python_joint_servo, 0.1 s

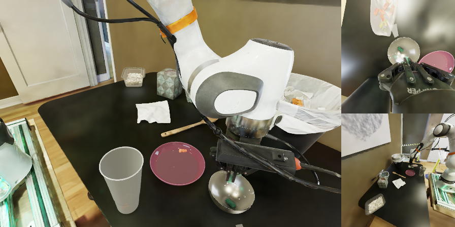R joints -48 33 10 -118 -13 152 -65, 466 -368 91, 2 -3 -100, -57 82 -4, 10. Camera 127 -486 497, 56 62 -56, 76 -65 5
arm.servo_j([-0.841, 0.573, 0.166, -2.062, -0.220, 2.660, -1.136])
arm.gripper.move(0.010)

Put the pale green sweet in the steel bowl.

arm.servo_j([-0.853, 0.586, 0.167, -2.027, -0.178, 2.610, -1.090])
arm.gripper.move(0.000)
